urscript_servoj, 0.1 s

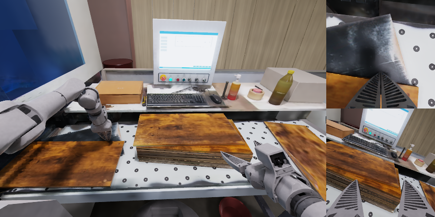R joints -155 6 6 -167 -21 -24 16, 118 -274 220, 92 -3 -38, 10 -94 33, 119. L joints 27 40 48 -53 -103 72 45, 377 354 25, 21 3 -98, 16 -99 0, 0. Base. Camera -225 23 615, 85 -1 -52, -1 -100 0
servoj([-2.7059, 0.1017, 0.1071, -2.9145, -0.3673, -0.4261, 0.2765]) # right
rq_move(3) # right
servoj([0.4767, 0.6904, 0.8336, -0.9177, -1.7917, 1.2503, 0.7895]) # left
rq_move(255) # left
set_base([0.000, 0.000, 0.0000])

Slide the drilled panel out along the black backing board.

set_base([-0.009, -0.004, 0.0000])
